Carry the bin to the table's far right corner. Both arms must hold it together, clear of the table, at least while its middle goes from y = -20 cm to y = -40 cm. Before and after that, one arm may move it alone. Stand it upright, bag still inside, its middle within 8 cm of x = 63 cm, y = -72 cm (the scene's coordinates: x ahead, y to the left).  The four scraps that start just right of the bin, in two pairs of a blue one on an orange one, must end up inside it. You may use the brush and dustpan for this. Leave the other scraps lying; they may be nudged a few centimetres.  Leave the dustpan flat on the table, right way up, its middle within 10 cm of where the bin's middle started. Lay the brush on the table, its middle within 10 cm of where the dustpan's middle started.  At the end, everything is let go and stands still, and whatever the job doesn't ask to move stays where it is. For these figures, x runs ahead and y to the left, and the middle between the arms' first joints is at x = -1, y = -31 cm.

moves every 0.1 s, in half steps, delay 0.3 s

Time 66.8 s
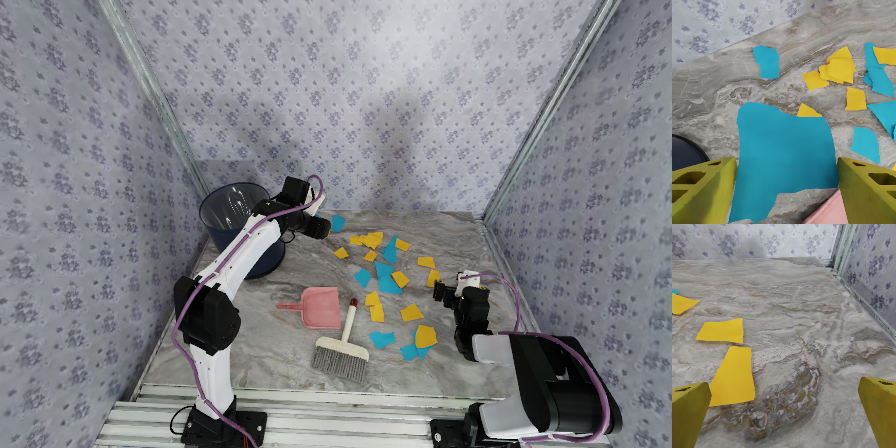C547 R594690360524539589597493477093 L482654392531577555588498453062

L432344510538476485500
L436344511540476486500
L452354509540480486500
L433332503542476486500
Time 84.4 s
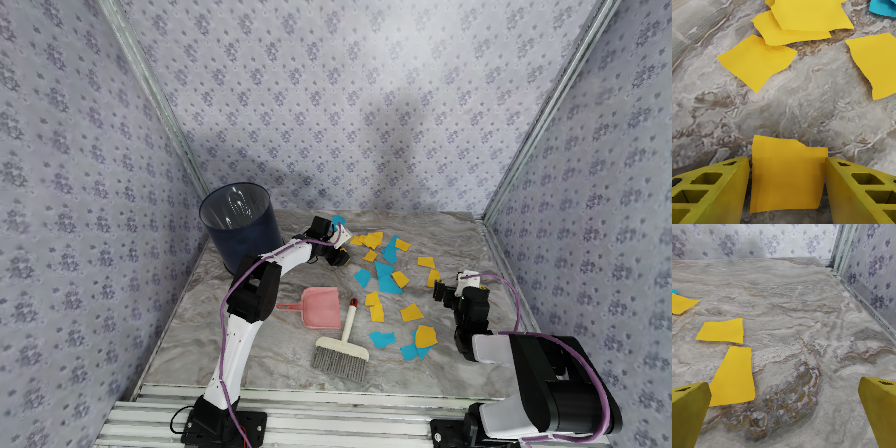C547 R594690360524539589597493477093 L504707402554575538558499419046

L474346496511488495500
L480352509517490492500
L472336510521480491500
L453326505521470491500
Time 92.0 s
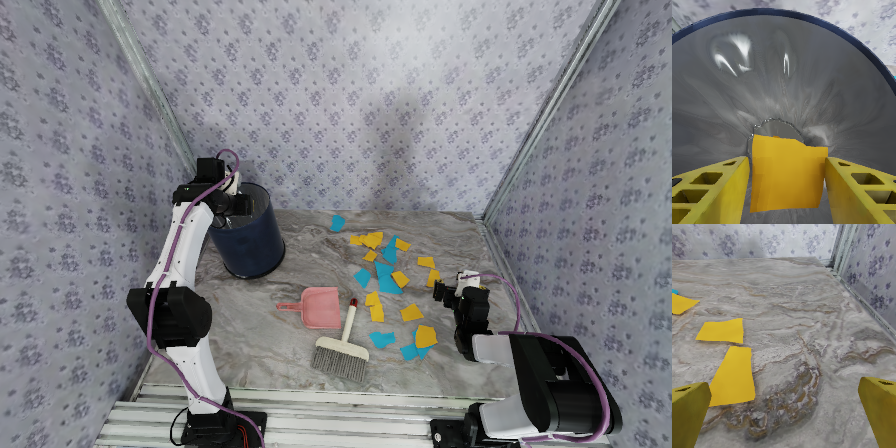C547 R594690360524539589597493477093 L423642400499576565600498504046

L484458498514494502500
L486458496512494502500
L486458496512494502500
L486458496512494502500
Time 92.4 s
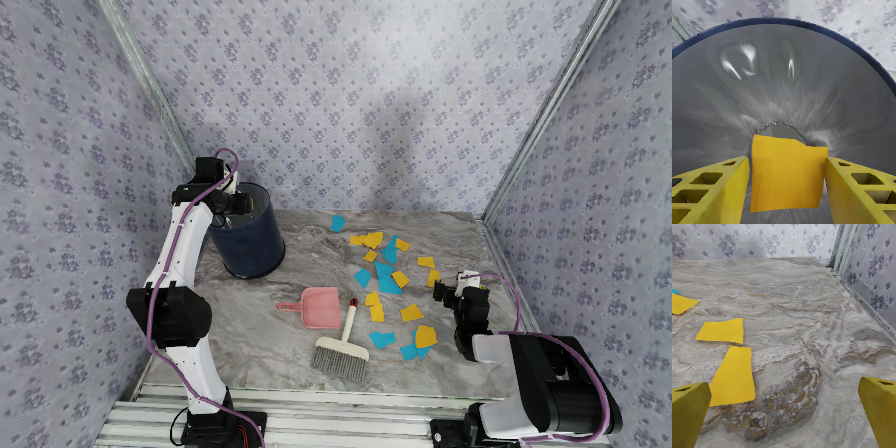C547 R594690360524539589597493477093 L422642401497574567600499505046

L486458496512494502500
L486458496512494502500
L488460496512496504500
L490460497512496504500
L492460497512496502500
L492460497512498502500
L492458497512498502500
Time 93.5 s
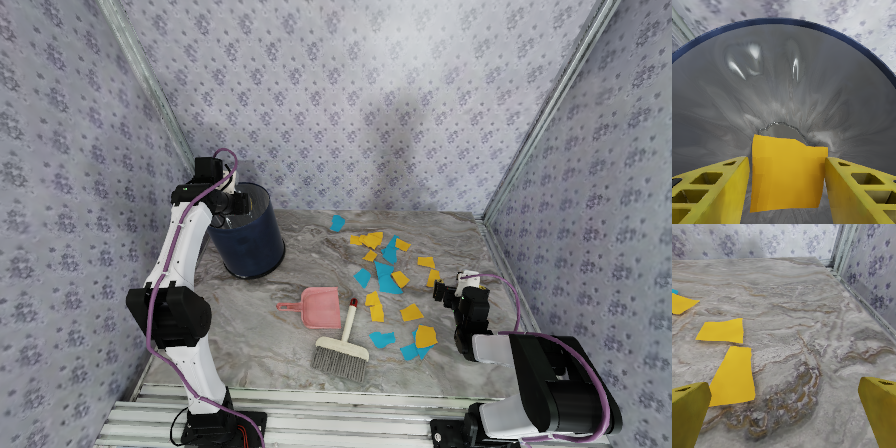C547 R594690360524539589597493477093 L421642401496574567600499507051

L494460497512498502500
L494460497512498502500
L475442492516494502500
L458426486518488503500
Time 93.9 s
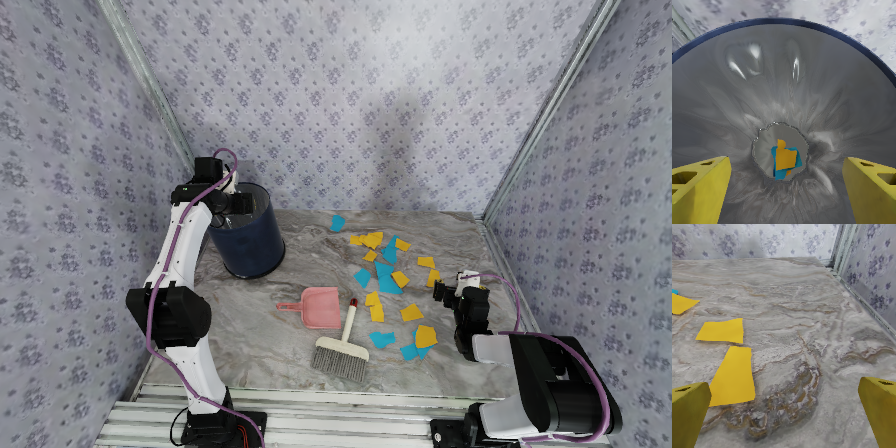C547 R594690360524539589597493477093 L421642401496574567600499507070

L432426484520484505500
L417432484520482505500
L425448485516484504500
L424466493516484504500
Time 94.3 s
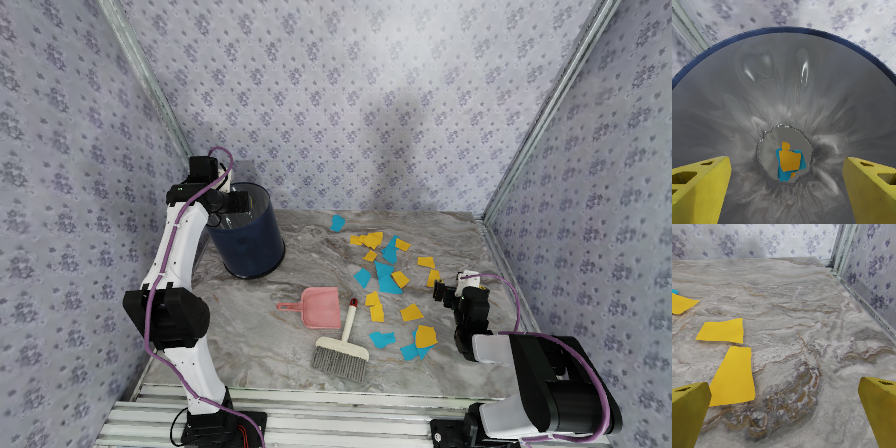C547 R594690360524539589597493477093 L416637400493572569599499511070

L426478497514486504500
L432486498514486504500
L439512505512490504500
L454530514510494503500
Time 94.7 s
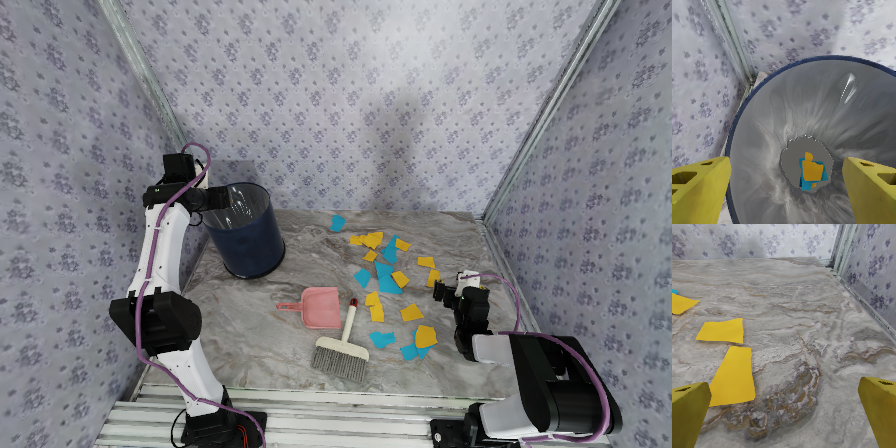C547 R594690360524539589597493477093 L404633399486568572598499520070

L465534517508498503500
L479530521510500503500
L489526523510502503500
L495528521506502503500
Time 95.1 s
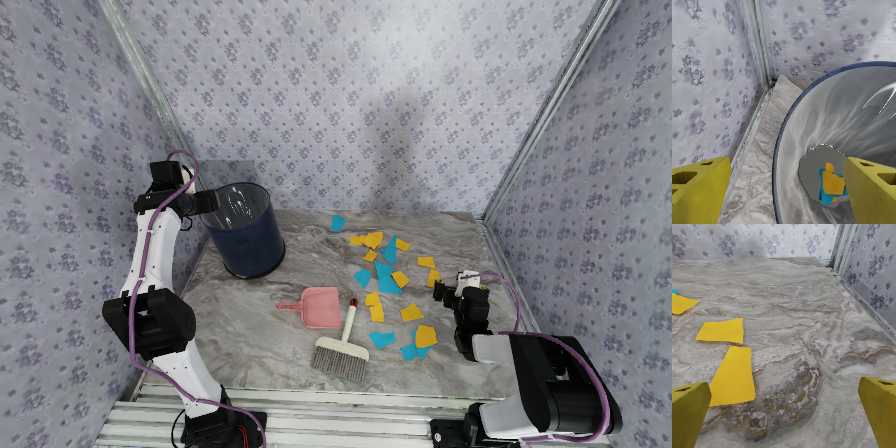C547 R594690360524539589597493477093 L393638399480566572596499528070

L497520520506504503500
L498512516506504503500
L501524510
L501528506
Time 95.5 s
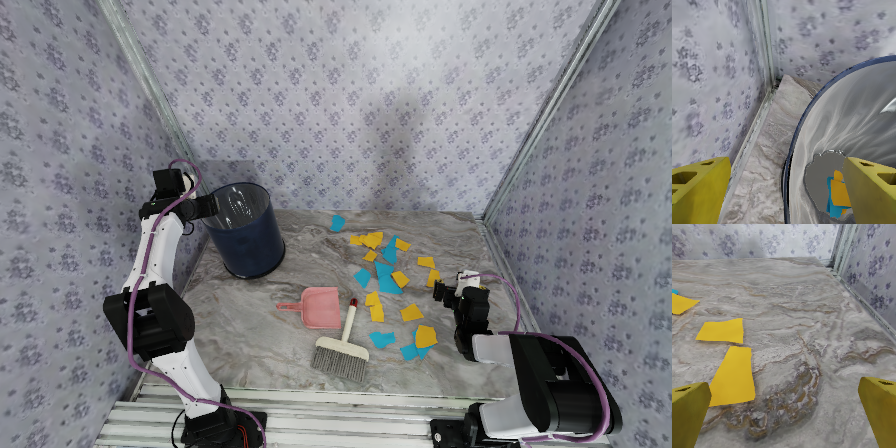C547 R594690360524539589597493477093 L391642402478564574596499529070

L501530504
L501522504
L501518504
L502506502
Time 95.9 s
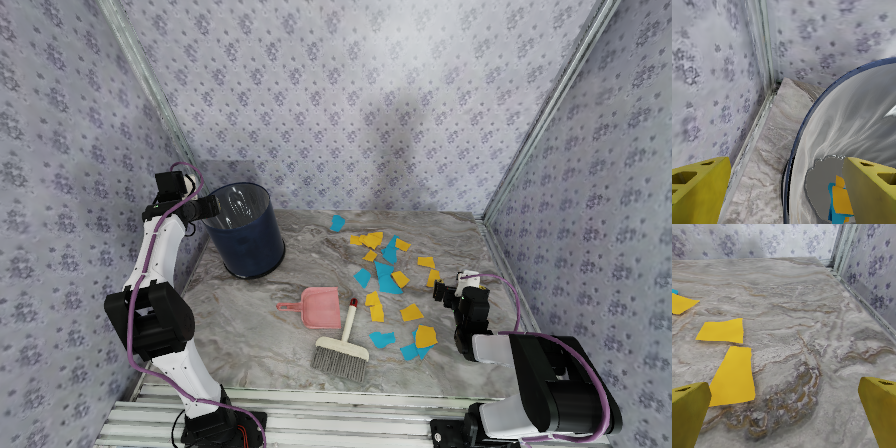C547 R594690360524539589597493477093 L390646403478563574596499529070

L502500502
hold
hold
hold
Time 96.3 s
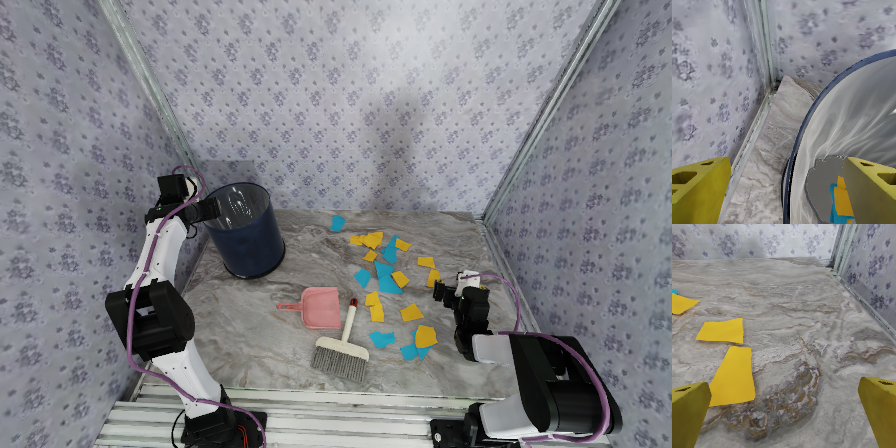C547 R594690360524539589597493477093 L390647403478563574596499529070

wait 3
L504502501
L504502499
L504502499
hold
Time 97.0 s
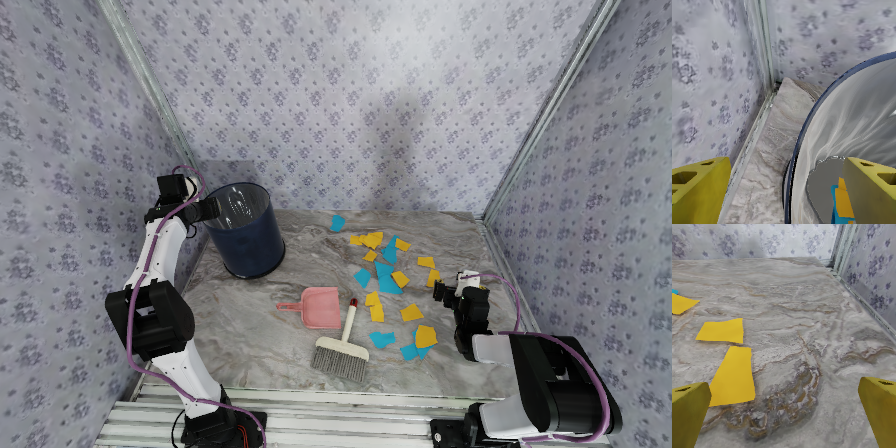C547 R594690360524539589597493477093 L390647403478563575596500528070

hold
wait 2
L502500498500500500460
L504500499500500500460
L502500498500498500460
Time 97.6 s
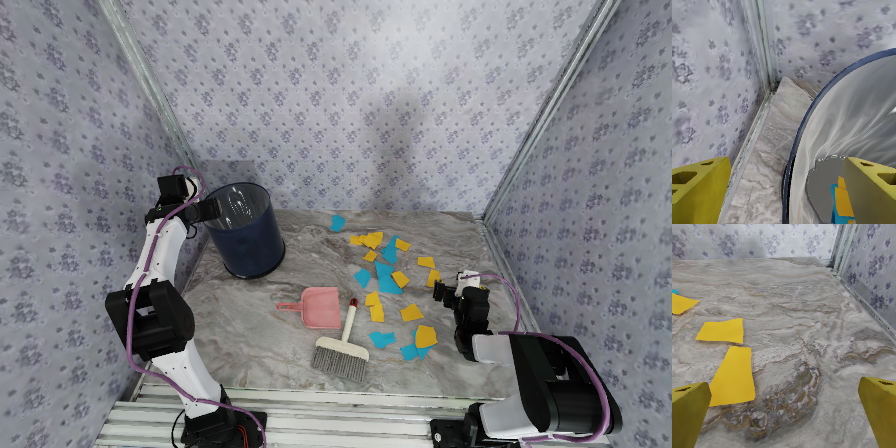C547 R594690360524539589597493477093 L390647403479563575596500527070

L503502496498498500469
L503502496498498500478
L503504496498498500491
L503504496498498500491
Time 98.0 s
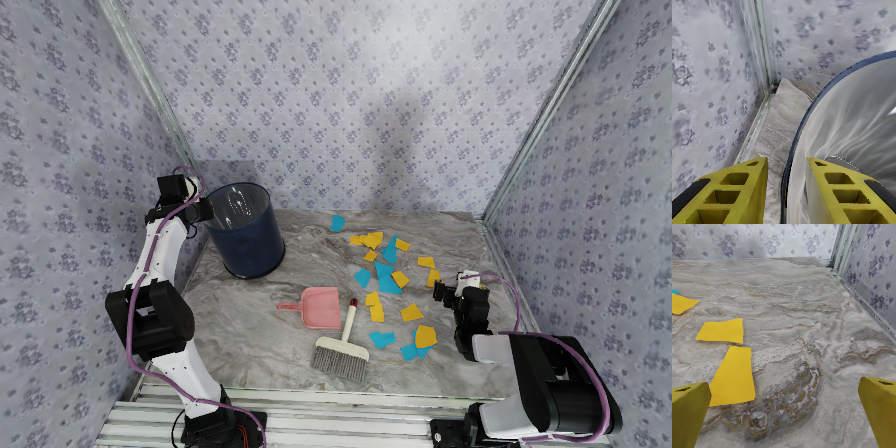C547 R594690360524539589597493477093 L390647404479562576596500526010

L503504496498498498491
L503504496
L503504496
L503504496
L503504496
L503504496
L503504496
L503486492
L503468490
L504450488
L504432486
L503420492
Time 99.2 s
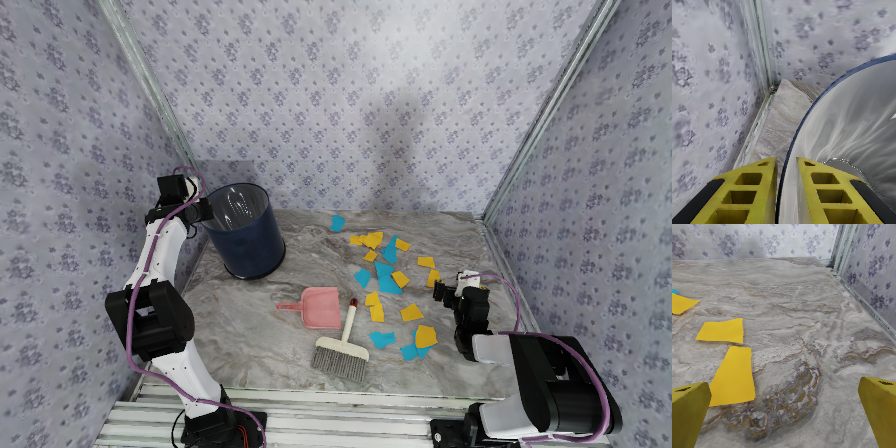C547 R594690360524539589597493477093 L390647403479562575596500526009

L502412502508498501491
L500426512512500502491
L499444518514500500491
L497466520512500500491
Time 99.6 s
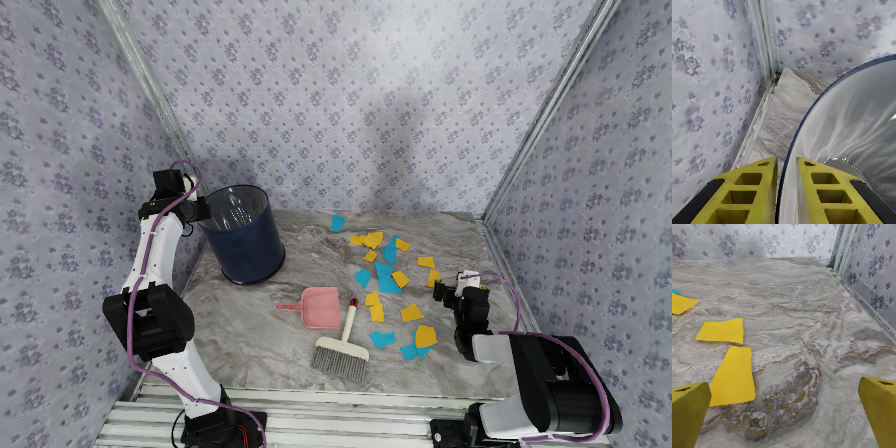C547 R594690360524539589597493477093 L391643399479567571596501527009

L499470522512500500491
L499466524514500500491
L498464526516500500491
L498464528516500500491
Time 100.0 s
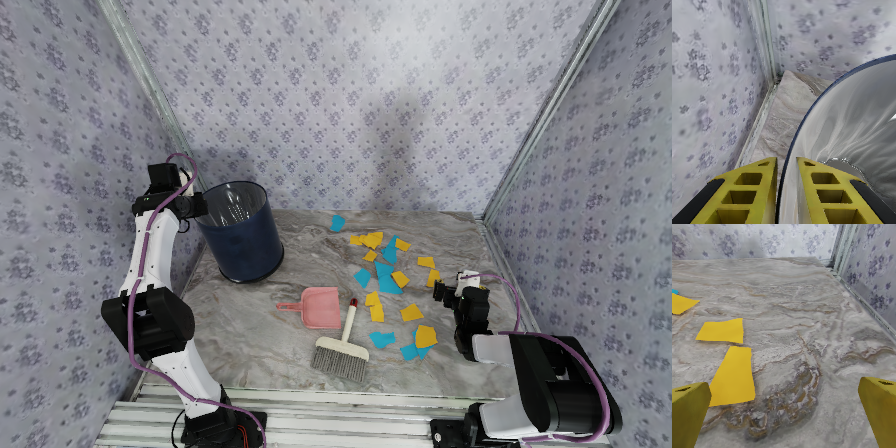C547 R594690360524539589597493477093 L391639398479568570596502527009

L498464528516500500491
L498462528516500500491
L498464528516500500491
L498464528516500500491
L498464528516500500491
L496462528516500500491
L496464526516500500491
L498462526516500500491
L499460524516500500491
L499460524516500500491
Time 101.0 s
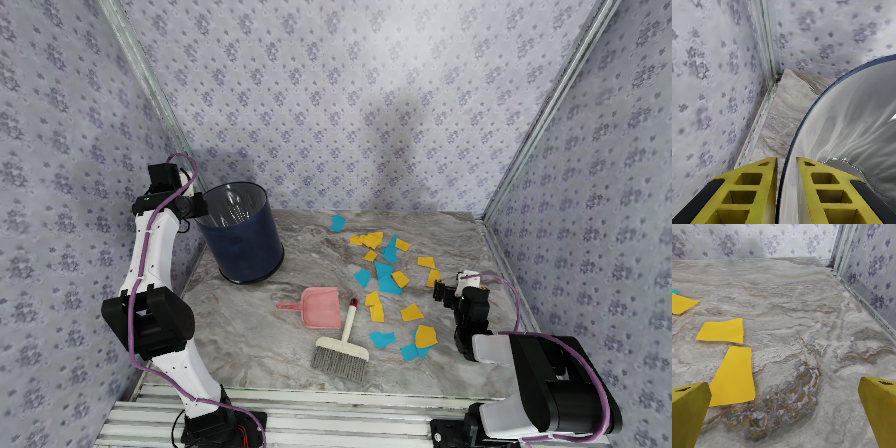C547 R594690360524539589597493477093 L391640398479568570596502527009

L499460524516500500491
L499460524516500500491
L499460524516500500491
L499464520514500500491
L500474514512500500491
L500484512508500499491
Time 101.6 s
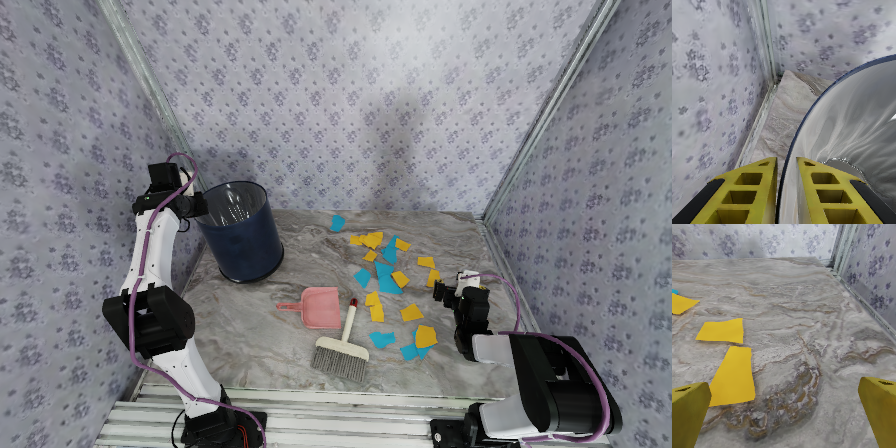C547 R594690360524539589597493477093 L391639399479567571596502527009

L501490510506500499491
L501490508506500499491
L501490508506500499491
R484474500500496500485 L501480506510500497491
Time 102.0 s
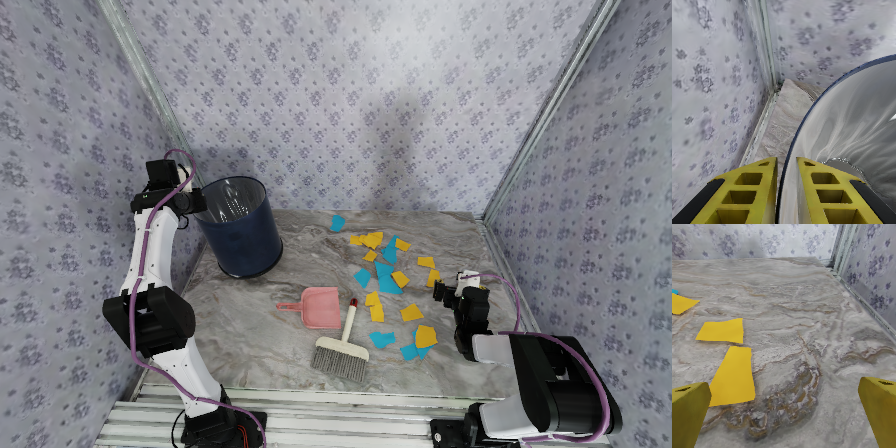C547 R594690360524539589597493477093 L391636400478565573596502527009

R468450497500494500485 L501470506512500498491
R470448498500494500493 L503470507512500498491
R465434501500494500500 L503464505514500498491
R466440499496496501500 L504456503516500498491
R458436496494496501500 L504450503518500499491
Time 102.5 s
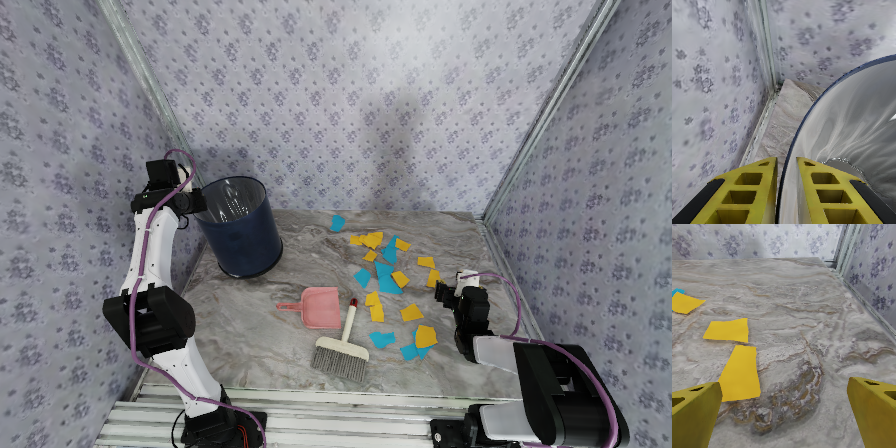C547 R592687359522538590598493479078 L391636400478565573596502527009

R456428494494496501500 L506444501520500499491
R459430492492496501500 L506440499523500497491
R459432490490496501500 L507434497523500497491
R475458490490500501500 L507438495521500497491
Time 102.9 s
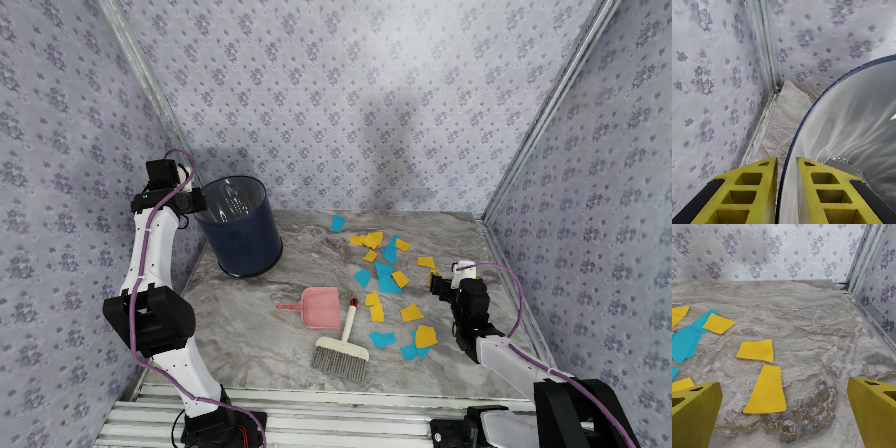C547 R583673360516536592599494485078 L391636401478564573596502527009

R475458488492500501500 L507432491523500497491
R473454488492500501500 L508422489524500499491
R461430488494498501500 L508414489526500500491
R449398491498494502500 L515392482535500499491
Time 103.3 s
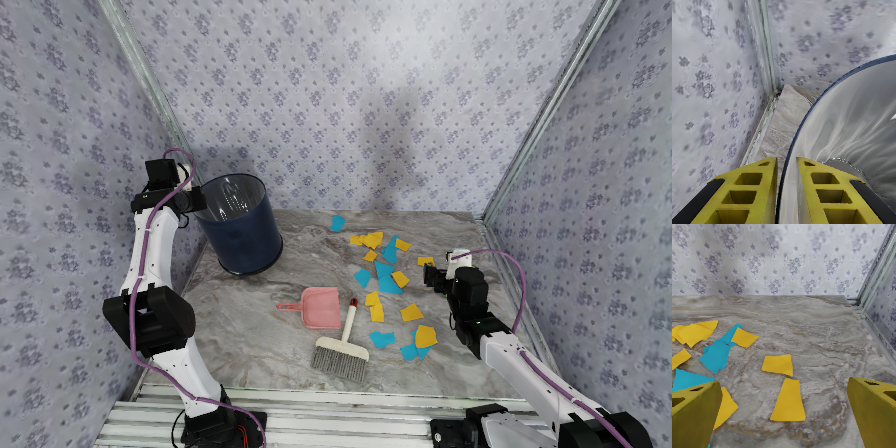C547 R577664360512537592599493490078 L391635401478563574596501528009

R443386488497494504500 L523370477540500500491
R448398484496494501500 L540368473540506500491
R456416482494496501500 L555382471536514501491
R464434481490498499500 L567406471528518502491
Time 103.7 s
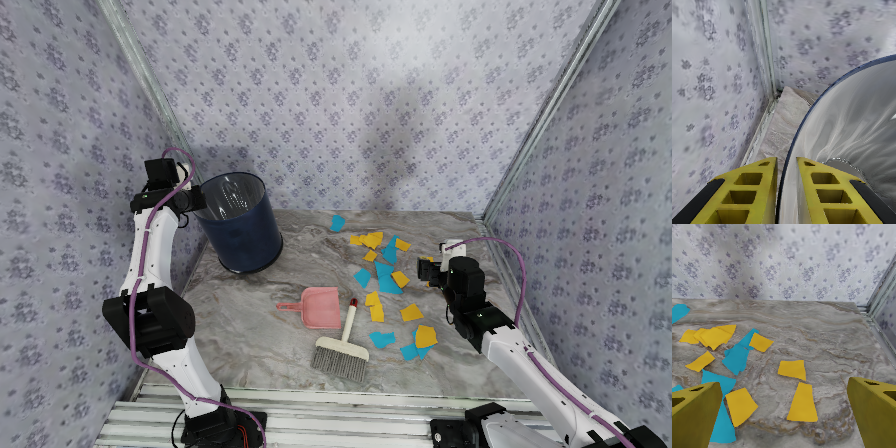C547 R567650360506537593600494496078 L391632401478560577596500528009

R482462485490502499500 L557438480520518501491
R479462489490500499500 L567454481514520502491
R473462492488500498500 L572460478514522504491
R461442492490496499500 L583456471513524506491
